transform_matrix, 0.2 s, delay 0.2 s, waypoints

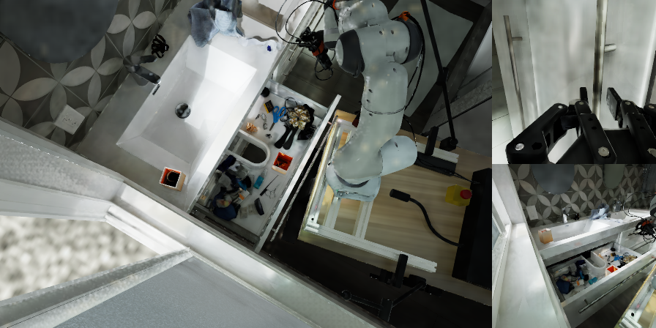R 348 -538 -115, 69 -11 -72, 70 -13 70, 29. Camera 303 345 1194, 7 -20 -98, -94 -33 0
matrix: 0.173 0.703 0.690 0.348 0.985 -0.132 -0.113 -0.538 0.012 0.699 -0.715 -0.115; gripper: 0.029

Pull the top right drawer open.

matrix: 0.170 0.705 0.688 0.349 0.985 -0.125 -0.116 -0.542 0.004 0.698 -0.716 -0.116; gripper: 0.030
